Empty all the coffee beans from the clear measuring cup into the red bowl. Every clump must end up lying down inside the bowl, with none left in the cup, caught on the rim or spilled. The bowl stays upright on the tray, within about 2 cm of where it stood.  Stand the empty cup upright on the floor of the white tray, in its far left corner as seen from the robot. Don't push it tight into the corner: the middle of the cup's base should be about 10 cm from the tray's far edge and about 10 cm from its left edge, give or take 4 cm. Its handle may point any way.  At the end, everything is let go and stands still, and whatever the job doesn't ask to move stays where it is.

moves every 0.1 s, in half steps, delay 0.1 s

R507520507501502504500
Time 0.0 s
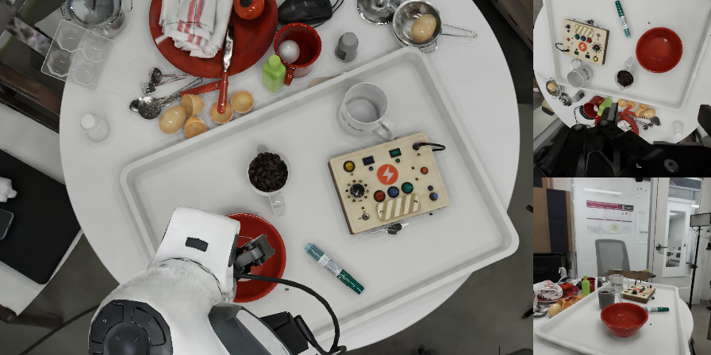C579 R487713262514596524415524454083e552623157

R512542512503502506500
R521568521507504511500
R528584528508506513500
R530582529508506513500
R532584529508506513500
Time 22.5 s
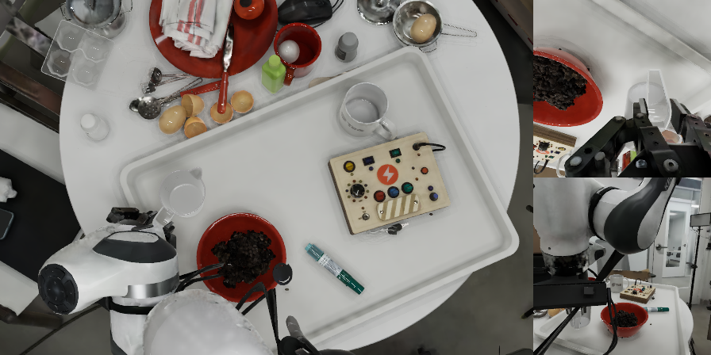C579 R454805287526589538418499558026e508665214

R496534497501494496490
R496530497501494496490
R496524497501492496490
R496520497501492496490
R496516497500492498490
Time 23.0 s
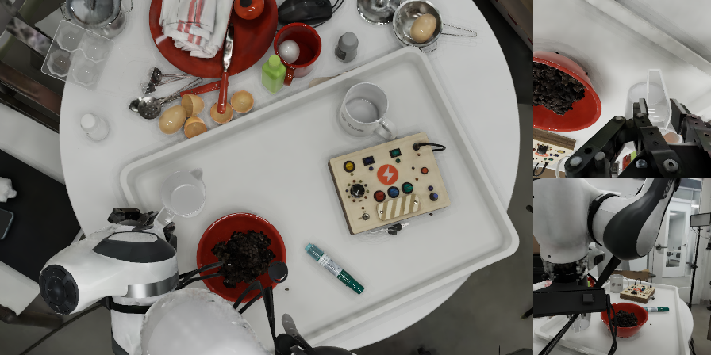C579 R454807287526589538418499558026e506667215

R496516497500494498490
R496516497500494498490
R496514497500494498490
R496512497
R496506499
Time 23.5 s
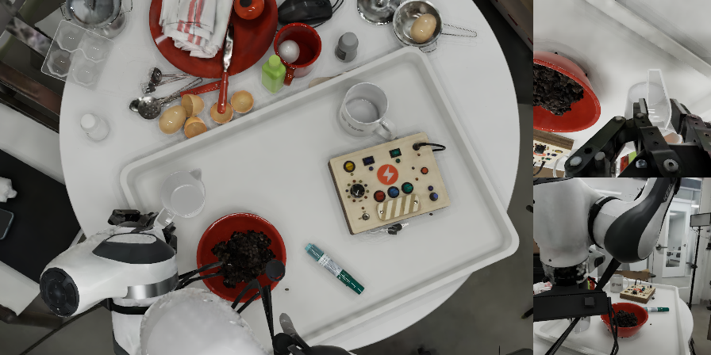C579 R454808287526588539417500556026e506668215

hold
hold
hold
hold
hold
hold
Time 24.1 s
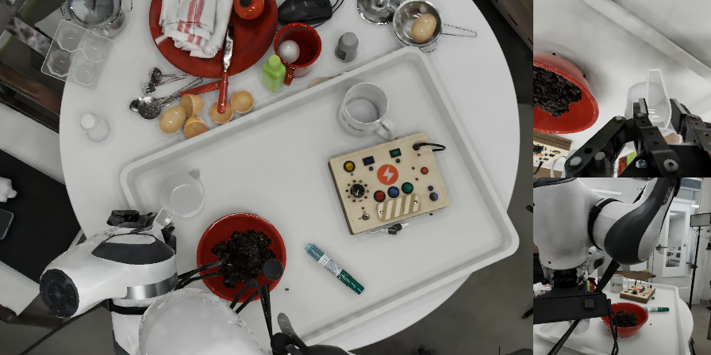C579 R453809287526588539417500555026e506669215

R502500498500500500524
R502500498500500500524
R502500498500500500524
R502500498500500500516
R502500498500500500507
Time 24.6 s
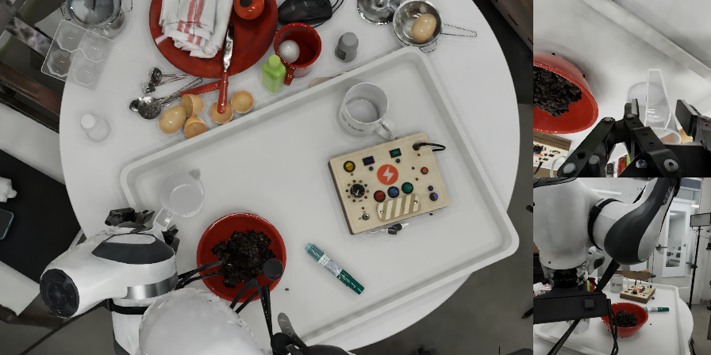C579 R453809287526588539417500555050e506669215

hold
hold
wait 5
R495480489500500500520
R489460480500500500520
R482422469500500500530
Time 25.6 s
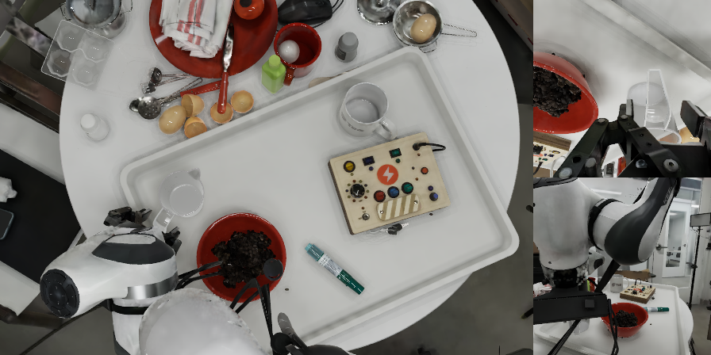C579 R453809287526588540416500555062e506667214

R480386459498502500521
R486352454498502498512
R495330451497504495500
R506368456495502495500
R515416464493502495500
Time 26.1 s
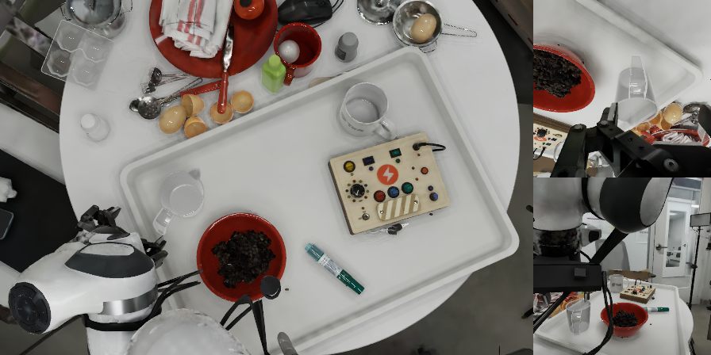C579 R446787284524588542417496555083e509658209

R522462471493500493500
R524488475493500493500
R519496478493500495500
R514492484493500495500
R510488487495500495500
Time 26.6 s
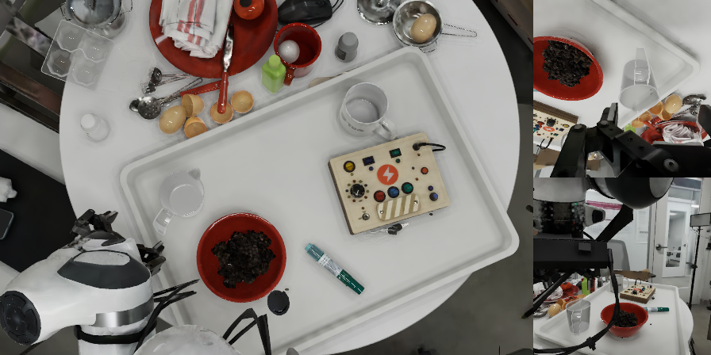C579 R448784281525588541416498555083e511653206

R505486493
R503488496
R502494498
hold
R502504500
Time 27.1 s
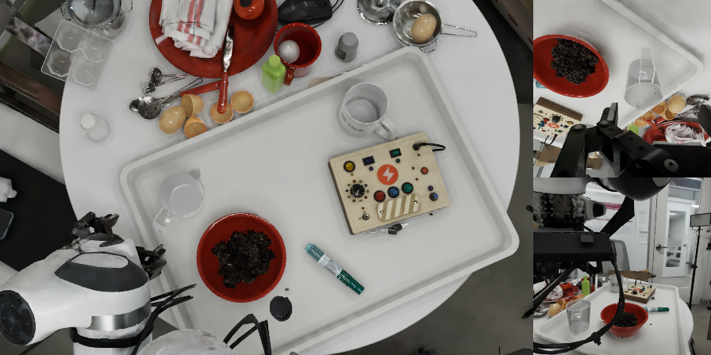C579 R449782280526588539416500555083e512651205

R500504502
R498504502
R496502501
R496502501
R496502501
